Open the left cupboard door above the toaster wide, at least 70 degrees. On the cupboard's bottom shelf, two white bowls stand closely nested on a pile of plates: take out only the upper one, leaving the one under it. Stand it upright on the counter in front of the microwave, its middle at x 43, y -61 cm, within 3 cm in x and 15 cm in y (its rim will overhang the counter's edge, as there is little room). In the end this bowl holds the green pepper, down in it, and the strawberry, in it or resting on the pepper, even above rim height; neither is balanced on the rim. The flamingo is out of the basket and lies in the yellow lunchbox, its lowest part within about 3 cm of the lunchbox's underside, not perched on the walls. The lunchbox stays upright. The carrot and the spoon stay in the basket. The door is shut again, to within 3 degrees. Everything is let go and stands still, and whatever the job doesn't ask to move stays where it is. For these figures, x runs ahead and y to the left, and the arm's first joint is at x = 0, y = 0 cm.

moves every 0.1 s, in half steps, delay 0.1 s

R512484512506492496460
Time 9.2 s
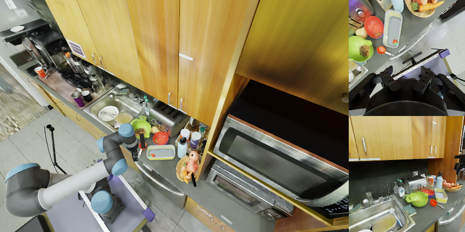C551 R442750369499600500524500403085

R525468524512482492460
R549440543522466485460
R563424556527458483460
R579404569534448478473
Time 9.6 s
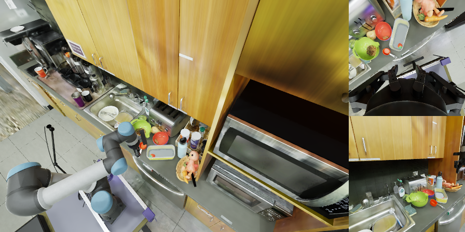C551 R446745373503600507534505406054

R583400575536446477486
R585396576537442475500
R585396576536442477500
R585394576536442477500
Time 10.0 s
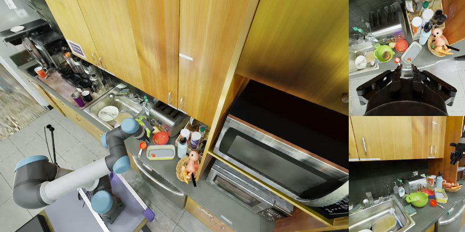C551 R460726386511594531565517426028

R585394576537444475500
R583396575537444475500
R583396575537442475500
R583396575536442477500
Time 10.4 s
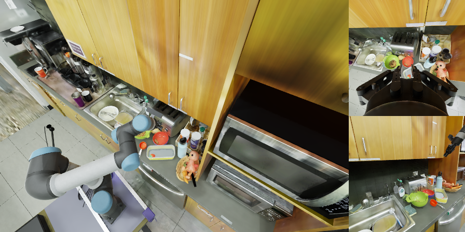C551 R477704402508580559591518464028

R583396575536442477500
R577404568534448478500
R571414563530452480500
R552438546523464486500
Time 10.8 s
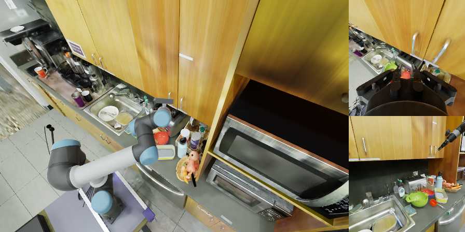C551 R490687414496566575600508498028

R538456534517472490500
R518482514508488497500
R508494506
R503504499
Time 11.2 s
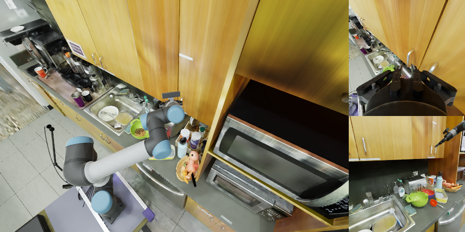C551 R498677421486557581599500517028

R501504498
R500504500
hold
hold
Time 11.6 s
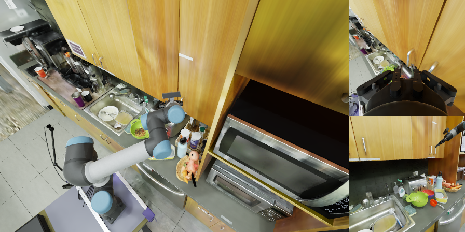C551 R498677421486557581599500517028

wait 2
R498514521
R493528541
R490540559
R489540561
R490536552
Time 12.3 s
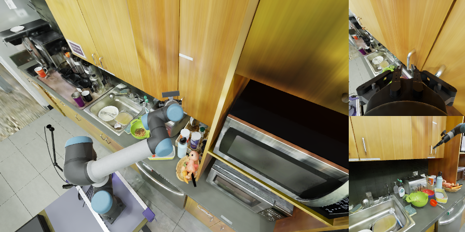C551 R497682428486557581599500517028

R494532543
R490520518
R485510500
R476502481
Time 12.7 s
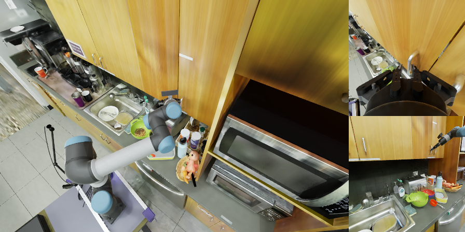C551 R495687435486557581599501517028

R471500477
R460498467500502500500
R451498461500504500500
R435496454500520500500
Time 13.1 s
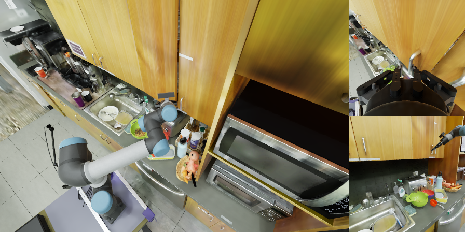C551 R489687430487558581599501516028

R423496451501534498500
R411496455501544498500
R405496459501546498500
R401496468500546500500
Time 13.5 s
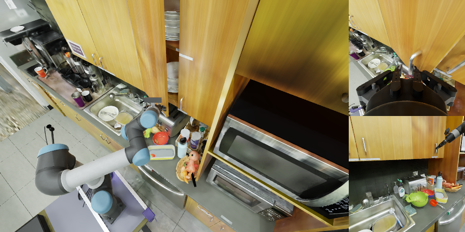C551 R476687421504558582600500495028

R398496473500546500500
R398496484501544498500
R396496490501546498500
R394496498503546499500
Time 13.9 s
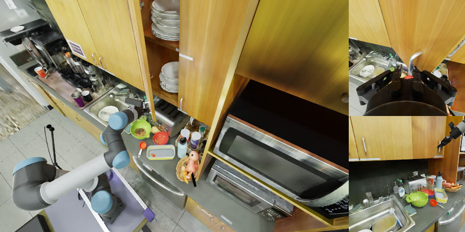C551 R460687417525558577595500469028

R394496504502546501500
R396496514503544499500
R397496521500544500500
R400496529501544498500
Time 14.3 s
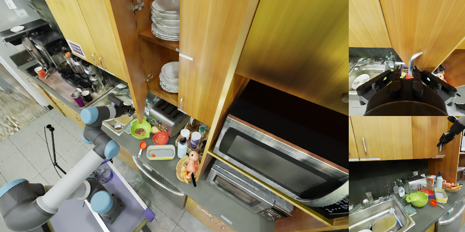C551 R441687417547558567582500443028

R403496537500544500500
R413496541503542499500
R423496541502538501500
R438498537502532501500
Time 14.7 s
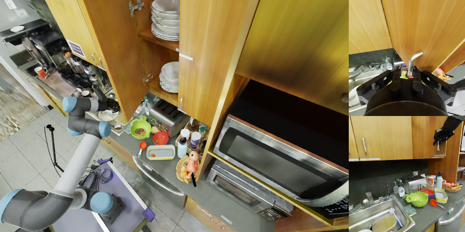C551 R422687424565558549560500420028

R448498534500526500500
R460498531500520500500
R467498527500518500500
R482498516500510500500
